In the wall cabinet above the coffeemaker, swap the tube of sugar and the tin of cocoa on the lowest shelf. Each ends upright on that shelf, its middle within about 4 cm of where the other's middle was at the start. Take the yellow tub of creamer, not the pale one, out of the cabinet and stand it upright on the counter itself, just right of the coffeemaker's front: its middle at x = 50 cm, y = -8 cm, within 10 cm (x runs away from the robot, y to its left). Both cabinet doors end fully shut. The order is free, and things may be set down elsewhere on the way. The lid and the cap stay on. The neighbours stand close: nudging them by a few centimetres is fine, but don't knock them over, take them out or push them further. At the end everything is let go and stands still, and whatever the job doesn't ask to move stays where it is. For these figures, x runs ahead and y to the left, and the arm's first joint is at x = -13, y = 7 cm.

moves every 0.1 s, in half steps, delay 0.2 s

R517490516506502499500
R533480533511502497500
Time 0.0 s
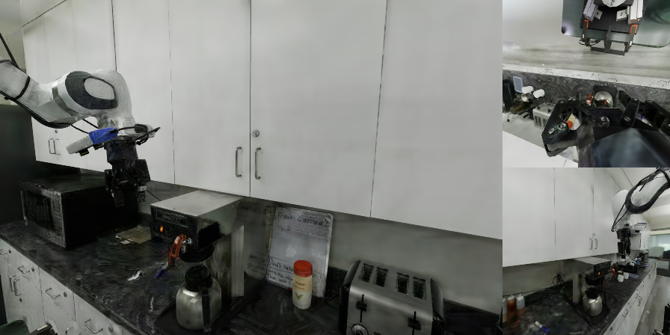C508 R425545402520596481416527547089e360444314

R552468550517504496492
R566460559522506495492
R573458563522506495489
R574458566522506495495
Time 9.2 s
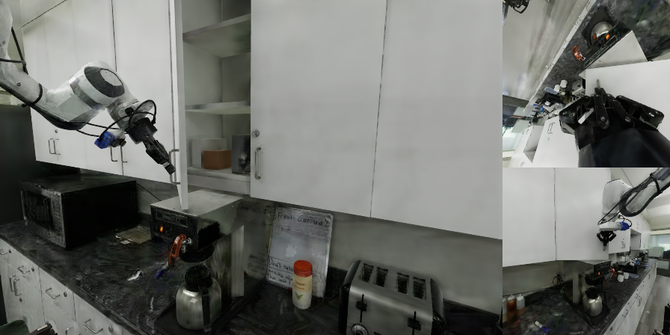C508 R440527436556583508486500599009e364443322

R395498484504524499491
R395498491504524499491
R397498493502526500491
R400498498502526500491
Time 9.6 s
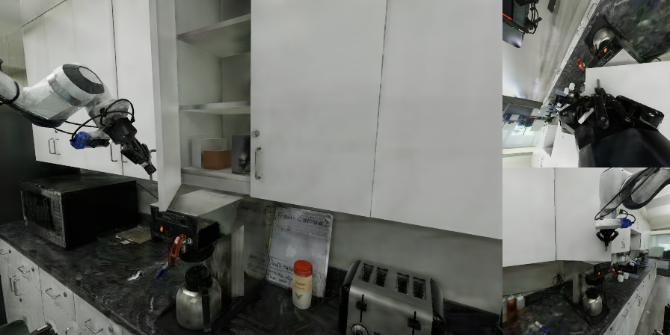C508 R425527433558582500499500600009e361444320

R401498500502526500491
R406498506500526500491
R407498508500528502491
R406498512500528502491
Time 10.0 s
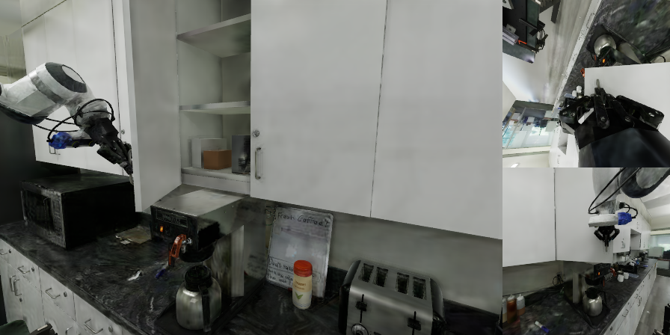C508 R410527433558581494512499599009e359444322

R410498513500528502491
R432498510498522501491
R437498511498520501491
R446498511497518503491
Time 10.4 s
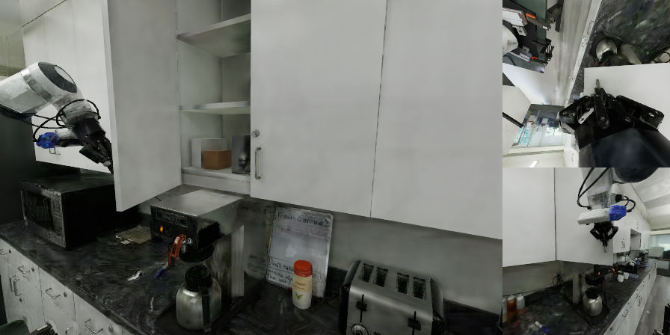C508 R399527435557581488524498597009e360444327

R448498510497516503491
R454498509499514504491
R466498506500510502491
R470498505500508502491
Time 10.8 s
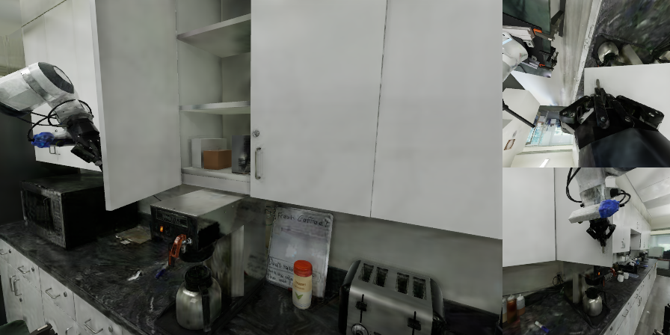C508 R391527438555581482533498594009e363444333

R472498503500508502491
R470498505500508502491
R470498505500508502491
R470498505500508502491
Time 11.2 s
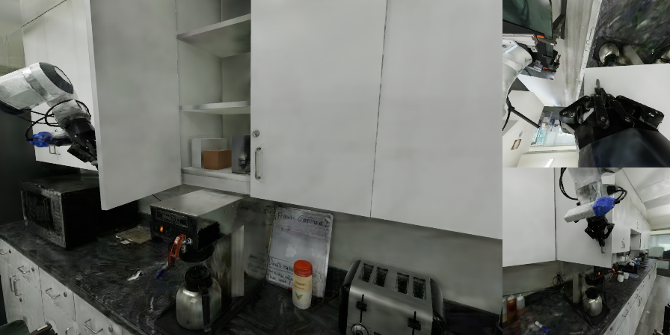C508 R387527439554582480537499593009e365444336

R470498505500508502491
R475498502
R482498500
R486498499
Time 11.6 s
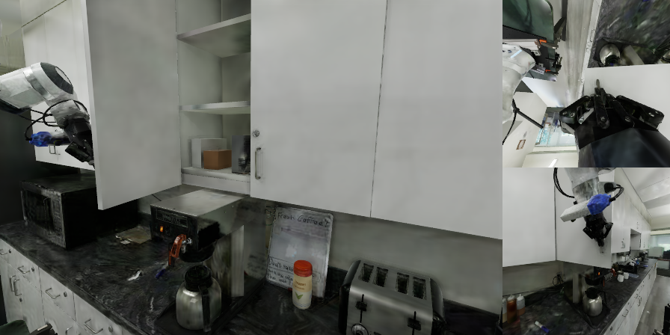C508 R385527440553582478540499592009e366445339

R488498497
R488498497
R488498497
R490498498
R491498496
